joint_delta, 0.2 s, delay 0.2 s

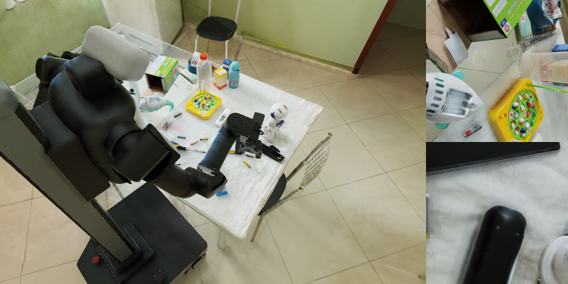R joints -26 -7 18 -87 55 81 72, 506 -221 27, 27 14 -95, 46 -89 0, 51. L joints 33 8 61 -139 1 45 -78, 260 453 209, 74 -31 -60, -37 -93 2, 18. Camera -128 -625 1090, 42 44 -80, 73 -68 1

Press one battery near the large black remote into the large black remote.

R495508492519491482485501 L500500500500500500500499
